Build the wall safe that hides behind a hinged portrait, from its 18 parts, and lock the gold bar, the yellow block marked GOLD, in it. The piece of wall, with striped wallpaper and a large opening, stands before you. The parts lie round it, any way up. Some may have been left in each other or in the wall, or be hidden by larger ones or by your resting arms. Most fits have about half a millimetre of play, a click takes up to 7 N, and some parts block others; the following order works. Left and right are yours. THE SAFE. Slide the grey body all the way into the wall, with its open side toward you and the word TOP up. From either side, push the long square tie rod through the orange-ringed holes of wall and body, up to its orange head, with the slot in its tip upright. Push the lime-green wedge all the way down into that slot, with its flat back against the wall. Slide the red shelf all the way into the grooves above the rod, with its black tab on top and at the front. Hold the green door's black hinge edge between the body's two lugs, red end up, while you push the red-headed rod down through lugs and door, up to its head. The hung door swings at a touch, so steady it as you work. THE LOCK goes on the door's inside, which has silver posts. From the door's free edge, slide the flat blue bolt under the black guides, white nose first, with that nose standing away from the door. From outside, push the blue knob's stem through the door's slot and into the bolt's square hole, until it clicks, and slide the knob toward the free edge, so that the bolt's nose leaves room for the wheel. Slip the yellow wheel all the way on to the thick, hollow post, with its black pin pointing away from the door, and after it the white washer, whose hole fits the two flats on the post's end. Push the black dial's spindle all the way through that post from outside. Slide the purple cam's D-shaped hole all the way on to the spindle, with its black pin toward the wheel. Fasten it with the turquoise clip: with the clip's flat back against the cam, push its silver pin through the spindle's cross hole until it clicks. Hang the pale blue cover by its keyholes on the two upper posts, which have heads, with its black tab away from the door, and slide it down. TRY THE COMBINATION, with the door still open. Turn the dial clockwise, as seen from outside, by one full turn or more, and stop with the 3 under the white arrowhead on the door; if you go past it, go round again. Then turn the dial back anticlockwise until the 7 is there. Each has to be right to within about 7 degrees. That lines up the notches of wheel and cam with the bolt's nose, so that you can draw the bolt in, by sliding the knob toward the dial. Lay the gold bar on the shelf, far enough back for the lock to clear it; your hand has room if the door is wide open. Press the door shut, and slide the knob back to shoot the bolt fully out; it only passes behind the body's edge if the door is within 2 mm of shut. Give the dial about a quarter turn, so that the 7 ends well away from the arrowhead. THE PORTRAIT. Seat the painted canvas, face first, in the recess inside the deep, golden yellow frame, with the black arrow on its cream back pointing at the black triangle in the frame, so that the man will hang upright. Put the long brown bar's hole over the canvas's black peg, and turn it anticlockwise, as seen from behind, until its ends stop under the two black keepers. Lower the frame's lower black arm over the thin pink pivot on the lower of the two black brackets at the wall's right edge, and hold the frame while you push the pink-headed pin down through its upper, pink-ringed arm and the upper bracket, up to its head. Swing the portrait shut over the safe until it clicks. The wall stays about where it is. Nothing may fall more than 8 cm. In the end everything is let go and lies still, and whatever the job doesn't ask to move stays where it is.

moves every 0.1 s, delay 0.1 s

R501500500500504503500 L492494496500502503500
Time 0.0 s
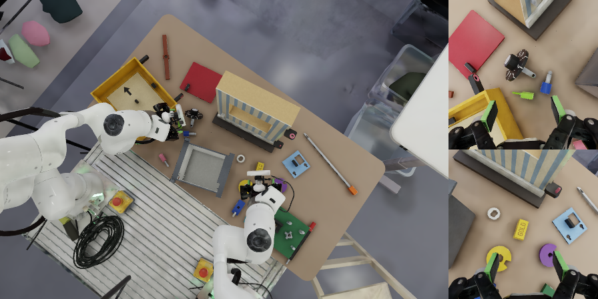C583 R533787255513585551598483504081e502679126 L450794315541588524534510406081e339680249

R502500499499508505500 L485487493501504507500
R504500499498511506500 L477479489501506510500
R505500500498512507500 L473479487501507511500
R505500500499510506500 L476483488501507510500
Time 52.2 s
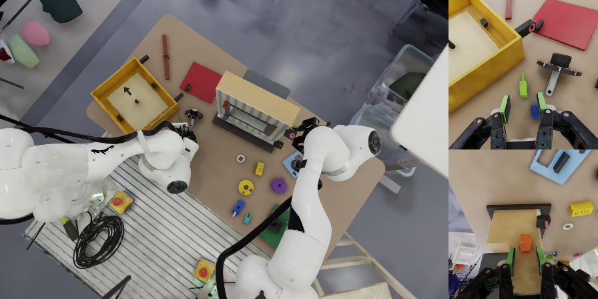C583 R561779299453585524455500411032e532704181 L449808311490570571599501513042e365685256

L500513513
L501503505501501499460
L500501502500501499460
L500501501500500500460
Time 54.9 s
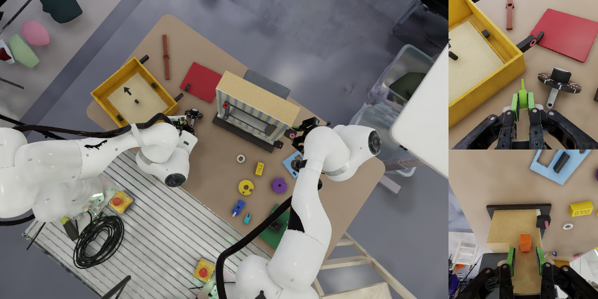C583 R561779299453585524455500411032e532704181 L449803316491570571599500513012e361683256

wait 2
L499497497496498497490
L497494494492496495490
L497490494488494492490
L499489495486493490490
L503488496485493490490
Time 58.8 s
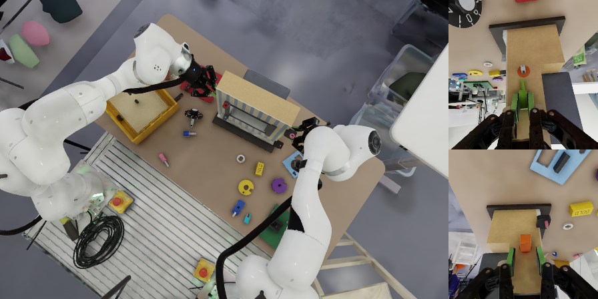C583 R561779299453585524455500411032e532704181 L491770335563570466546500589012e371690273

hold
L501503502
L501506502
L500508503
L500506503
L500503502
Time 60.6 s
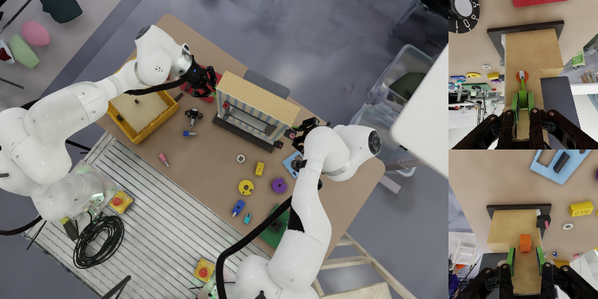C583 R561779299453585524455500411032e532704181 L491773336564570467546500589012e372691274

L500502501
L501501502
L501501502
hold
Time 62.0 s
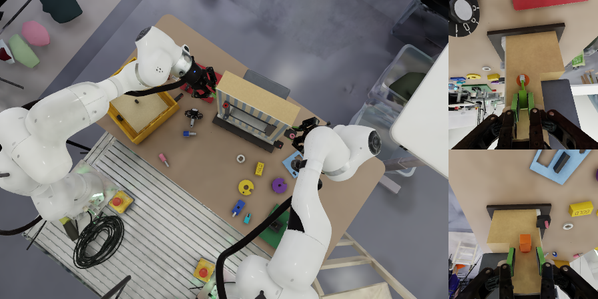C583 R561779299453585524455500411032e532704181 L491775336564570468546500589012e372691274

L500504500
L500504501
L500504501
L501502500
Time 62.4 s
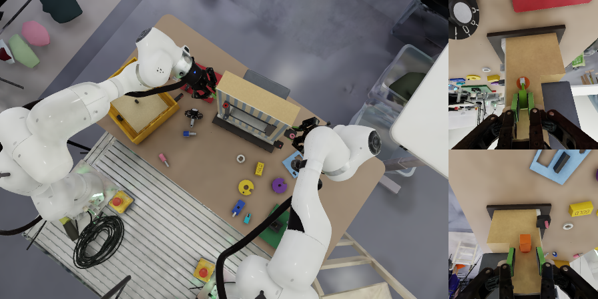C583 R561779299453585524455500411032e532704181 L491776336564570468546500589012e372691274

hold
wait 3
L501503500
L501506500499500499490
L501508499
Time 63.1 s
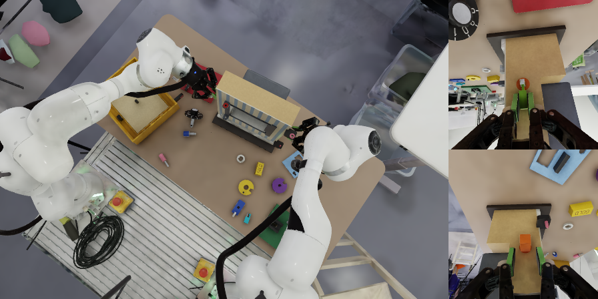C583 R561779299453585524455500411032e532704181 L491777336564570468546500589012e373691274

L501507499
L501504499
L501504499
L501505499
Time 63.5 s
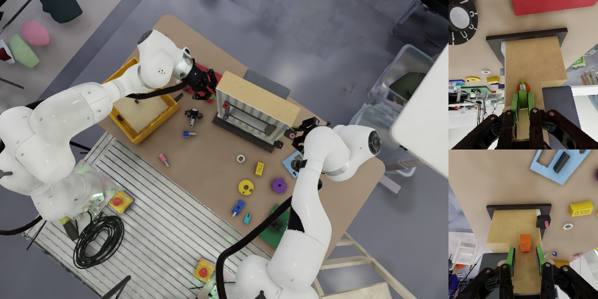C583 R561779299453585524455500411032e532704181 L491780336564569467546500589012e374692275

L501505499
L501503499
L501503499
L501503499
L501503499
L501503500
L501503500
L501503499
L501503499
L501503499
L501503500
L501503500
L501503499
L501503499
L501501500
L501500500
L501500500500500500514
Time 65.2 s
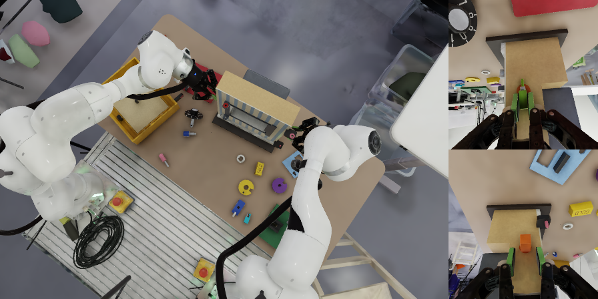C583 R561779299453585524455500411032e532704181 L492780336565569467546500589012e374692275

L501500500500500500512
L501500500500500500512
L500499501500500500505
L499498501
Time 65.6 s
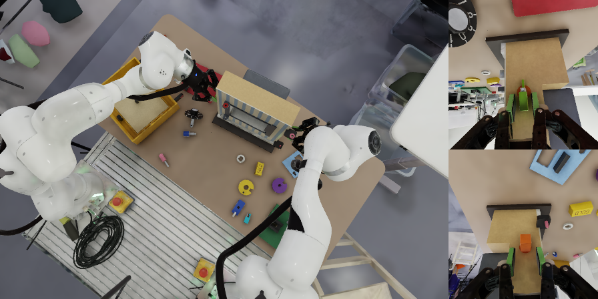C583 R561779299453585524455500411032e532704181 L492781335565569467546500589025e374692275

hold
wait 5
L497497501
L495495502
L490490505
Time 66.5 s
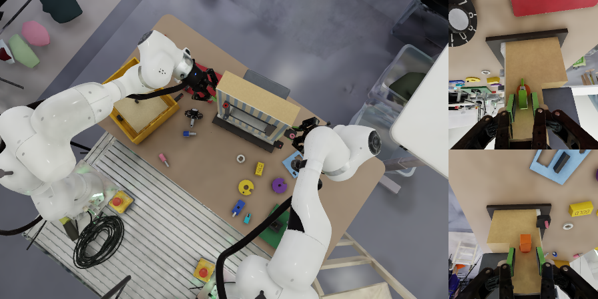C583 R561779299453585524455500411032e532704181 L491780336565569467546500589025e373692275

L487487506
L489489504503503501500
L492494500506506502500
L493497499510509503500
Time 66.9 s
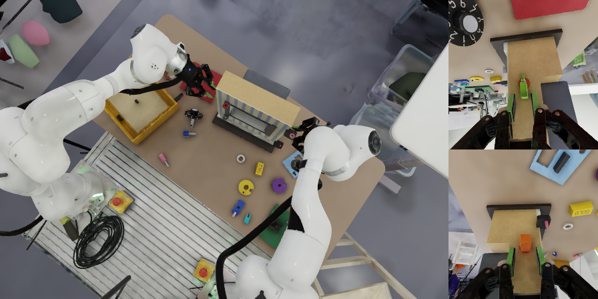C583 R561779299453585524455500411032e532704181 L487775338563570467548497587025e370690274

L489496501513511504500
L485494502513512505515
L483495501513512505515
L481497501513512504512
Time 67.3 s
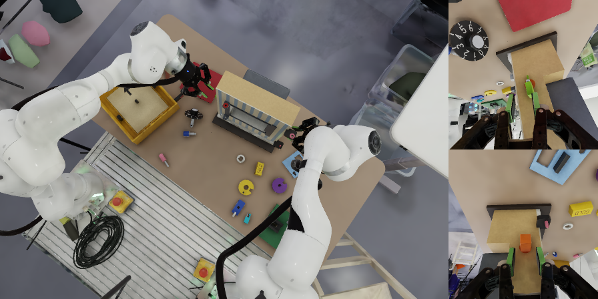C583 R561779299453585524455500411032e532704181 L481773338553580471563486576031e368689272

L479496501513511504500
L478497502513511504500
L478498502513512504500
L478500503513512504500
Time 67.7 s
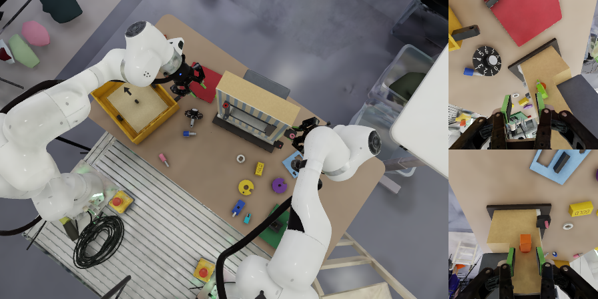C583 R561779299453585524455500411032e532704181 L472772339543588478577477560039e363686269

L478502503513512504500
L480503503513511504500
L481505504513511504500
L483507505513512504500
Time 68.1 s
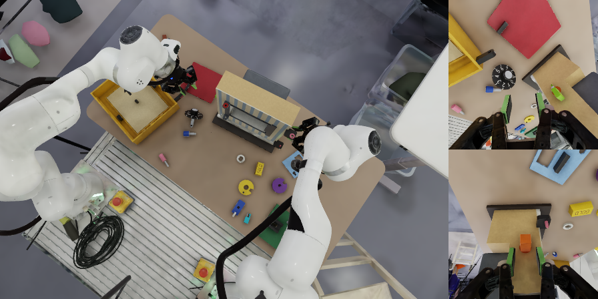C583 R561779299453585524455500411032e532704181 L463772340535593489587472540039e357684266

L484509505513512504500
L487512506513512504500
L488513505513512504500
L491516507513511504500
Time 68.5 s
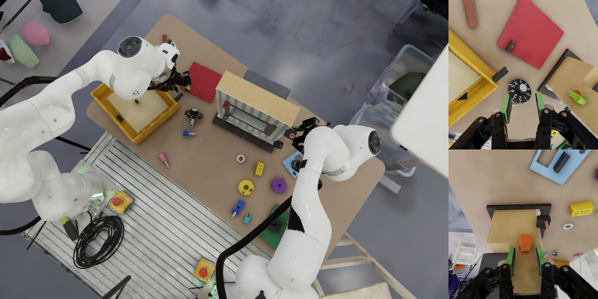C583 R561779299453585524455500411032e532704181 L456777343527596501595473517039e354683263

L493517507514511503500
L495519508514512503500
L496520508513512504500
L498521509513512504500
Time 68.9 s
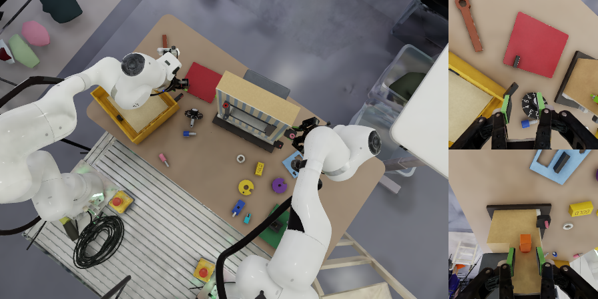C583 R561779299453585524455500411032e532704181 L453784346523596516597477495039e353683263

L501523510513512504500
L502524511513512503500
L503523512514512503500
L504523512514511503500
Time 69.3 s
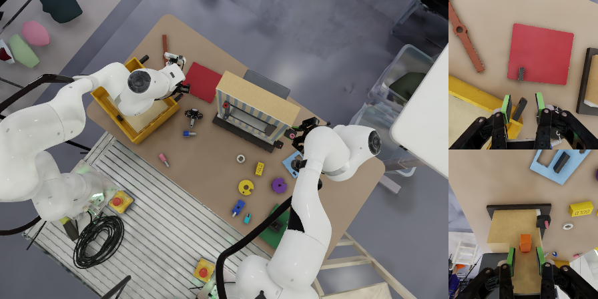C583 R561779299453585524455500411032e532704181 L453794350521593530595487473039e357684265

L504521510512509503500
L503514508508506502500
L503510507505504501500
L503509506503503501500
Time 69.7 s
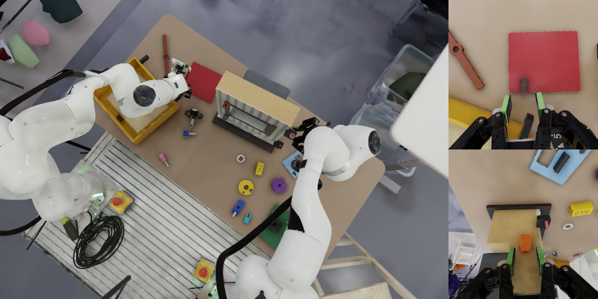C583 R561779299453585524455500411032e532704181 L454801353522589540592495460039e362685268

L504510506503503501500
L504508505502502500500
L504506504502501500500
L503506504502502500500
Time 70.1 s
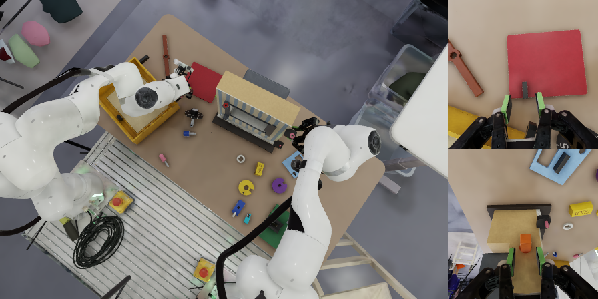C583 R561779299453585524455500411032e532704181 L454805355522588542590498457039e365687270

L504506504
L503507504502502500500
L503504503
L503502501
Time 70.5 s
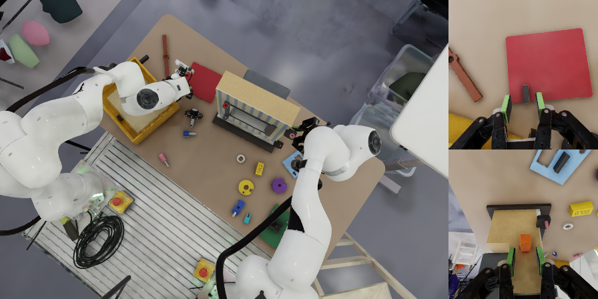C583 R561779299453585524455500411032e532704181 L455807357522587544589500455039e367688271

hold
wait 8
L502508505
L505517509
L506519509
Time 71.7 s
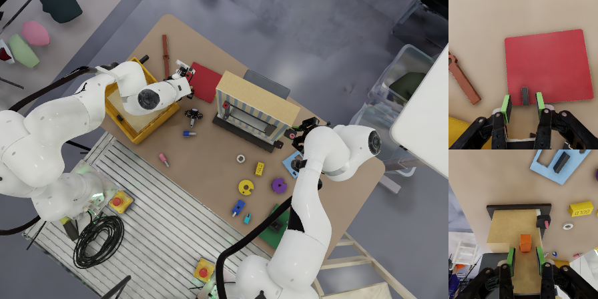C583 R561779299453585524455500411032e532704181 L456809358523587544589500454039e369689272

L505513507
L501503504500500500461
L499502501500500500461
L499502500500500500464
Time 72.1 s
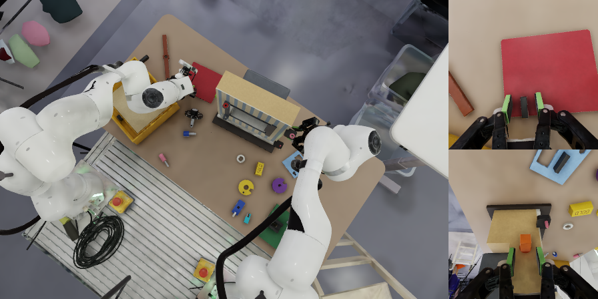C583 R561779299453585524455500411032e532704181 L458814360523587544589500454032e373692274

L499502499500500500473
L499502498499500500481
L499501497499500501490
L499501498499500501490
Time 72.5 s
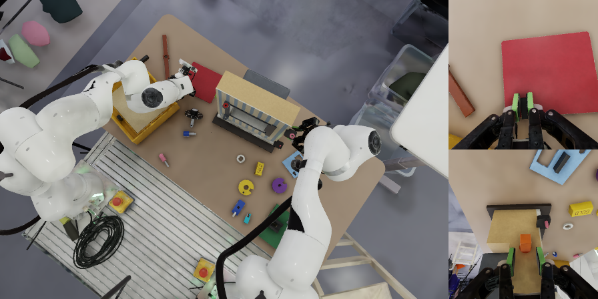C583 R561779299453585524455500411032e532704181 L458813361523586545589500454010e373692274

L499501498499500501490
L499501498
L499501498
L499501498
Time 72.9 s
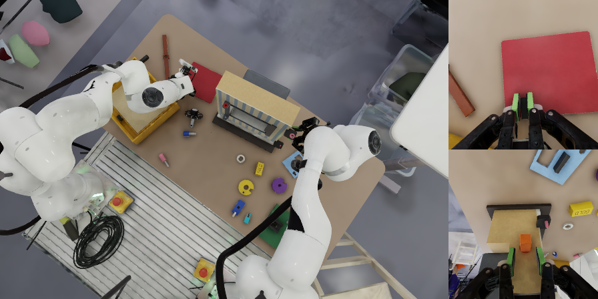C583 R561779299453585524455500411032e532704181 L458813361523587544589500454010e373692275

L499501498
L499496499
L499491499
L499476500
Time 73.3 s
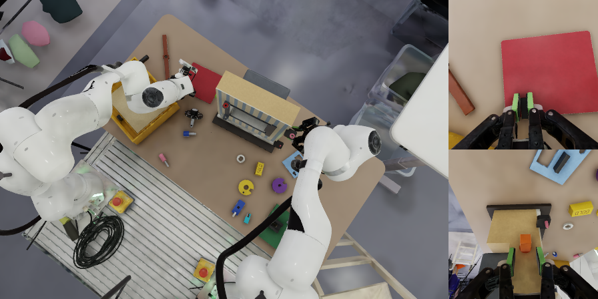C583 R561779299453585524455500411032e532704181 L457813360522587544589500454010e372691274

L500464502
L500475502
L500493501
L502504501
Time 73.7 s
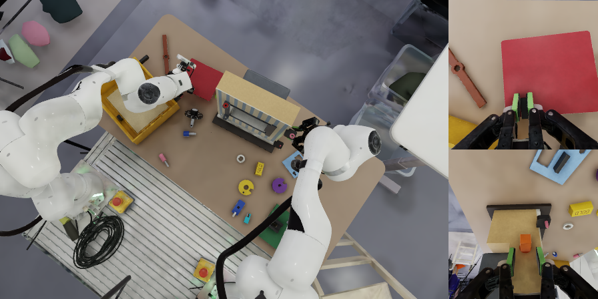C583 R561779299453585524455500411032e532704181 L457803360522587544589501454010e366688271

L503498503
L502495503
L501497503
L500498501
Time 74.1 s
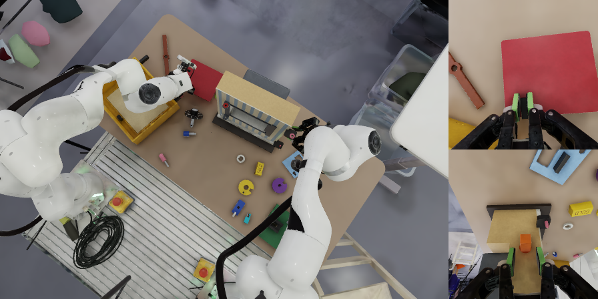C583 R561779299453585524455500411032e532704181 L457804360522587544589500454010e367688272

hold
hold
hold
hold
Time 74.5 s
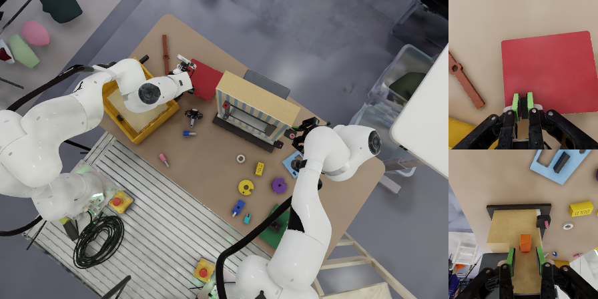C583 R561779299453585524455500411032e532704181 L457804360523587544589500454010e366688271

L498487500500499500490
L495474500499498500490
L488458495499498501490
L482454490498498501490
L477459480
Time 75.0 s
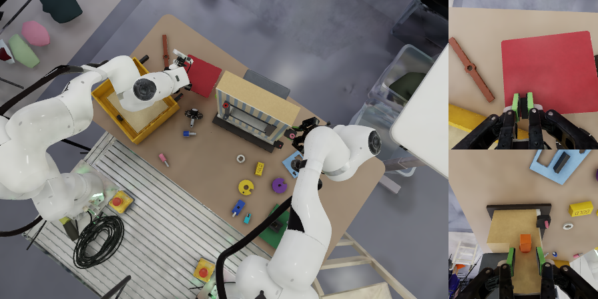C583 R561779299453585524455500411032e532704181 L454791359521587544590500457010e359685267

L475465472
L479480467
L483489468
L486495470501501500490
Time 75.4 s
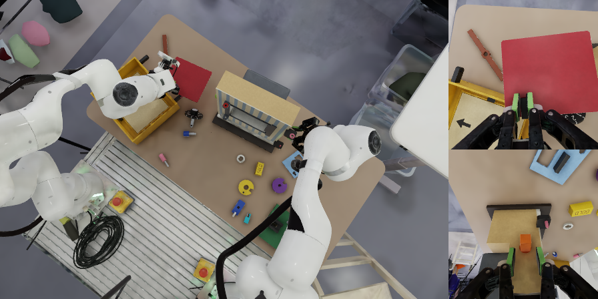C583 R561779299453585524455500411032e532704181 L445778348521588543591500458010e342681257

L487502469501502500490
L486507468502502499490
L489511472501502499490
L496499477
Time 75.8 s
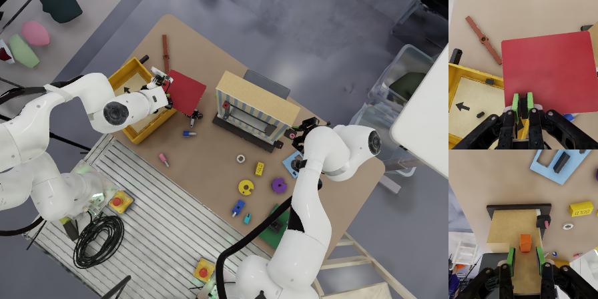C583 R561779299453585524455500411032e532704181 L439779335522587544589500455010e332681250

L501487480
L507486472501500500490
L509493465
L508497468
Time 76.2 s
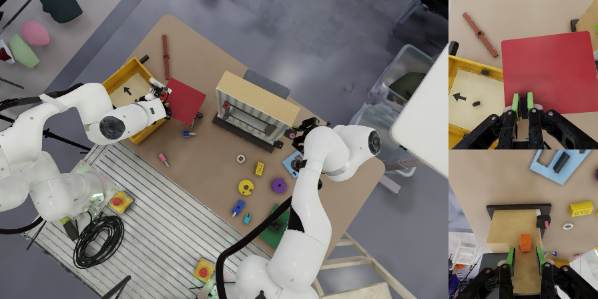C583 R561779299453585524455500411032e532704181 L441776325523586545589500454010e327682246

L509497471
L512497470
L513499470
L514500472500500500490
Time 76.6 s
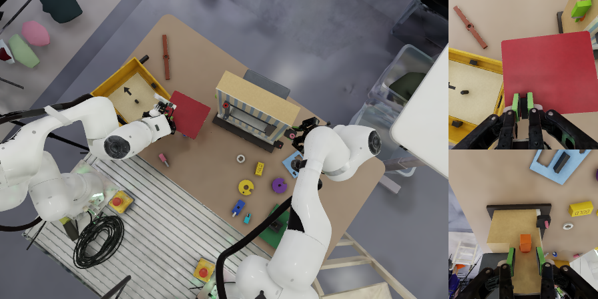C583 R561779299453585524455500411032e532704181 L445775312523586545589500454010e325682243

L516500472
L517501472
L520501475
L523502477500500499490
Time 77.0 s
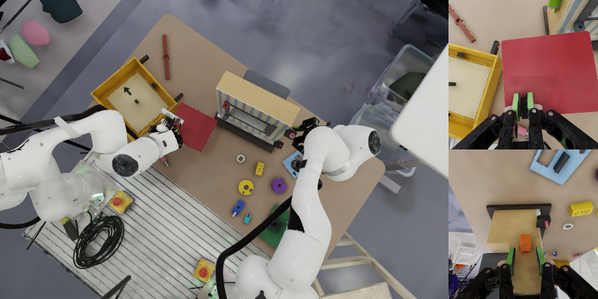C583 R561779299453585524455500411032e532704181 L452774301523586545589500454010e328682242

L523503477
L525503479
L528502483
L528504484
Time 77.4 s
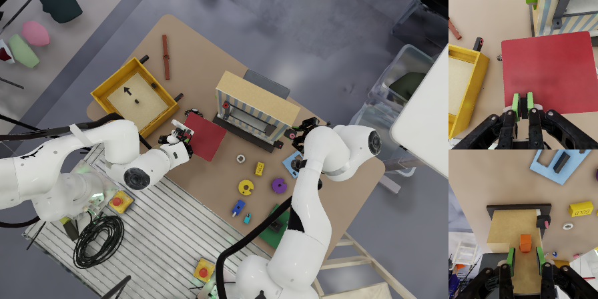C583 R561779299453585524455500411032e532704181 L461775291525586545589499454010e335681243

L529505487
L531503491
L532503492501501500490
L532504496
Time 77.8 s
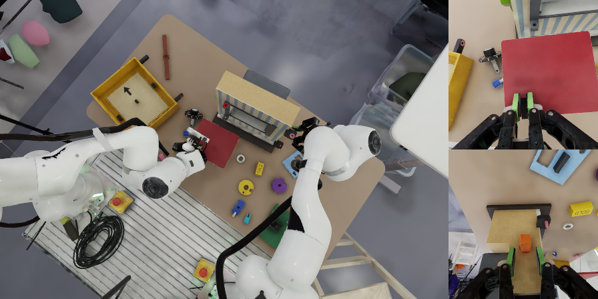C583 R561779299453585524455500411032e532704181 L474777286525586545589499454010e346681247

L531504498
L530503500
L519503499
L513501503
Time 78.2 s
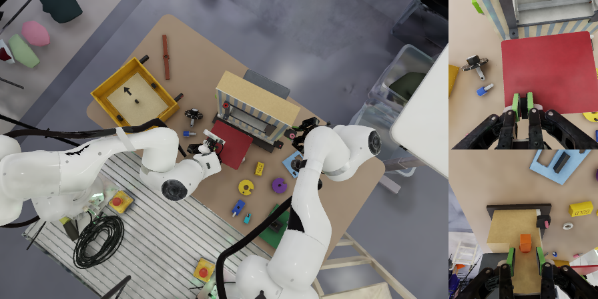C583 R561779299453585524455500411032e532704181 L486779285525586545588499453010e358682251

L512500505
L515502506
L513504504
L509501503
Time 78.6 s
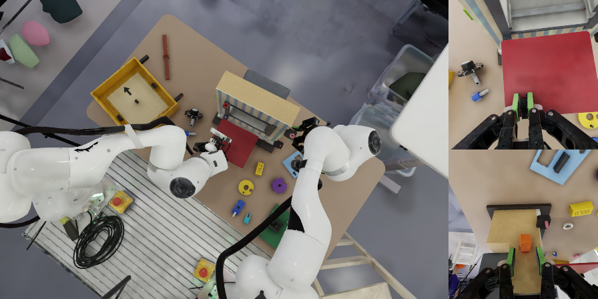C583 R561779299453585524455500411032e532704181 L491779287525586546588499453010e362683254

L508500503
L507501503
L508502503
L508501503
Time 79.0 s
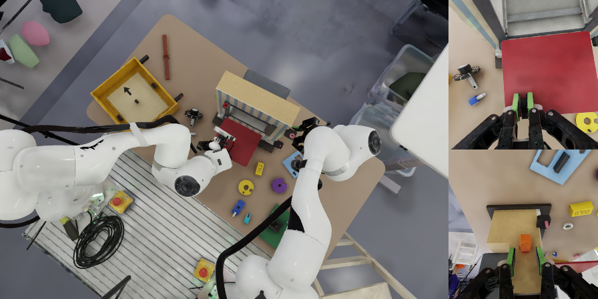C583 R561779299453585524455500411032e532704181 L494779288525585546589499454010e365684255

L506501502
L503501500
hold
hold
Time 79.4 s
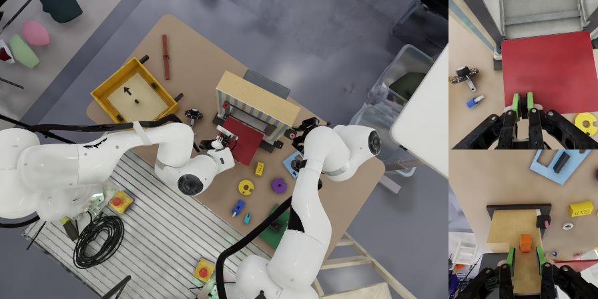C583 R561779299453585524455500411032e532704181 L496779289525585546589499453010e367685256

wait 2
L502501504
L504501508
L505501509
L505500506
L504500503
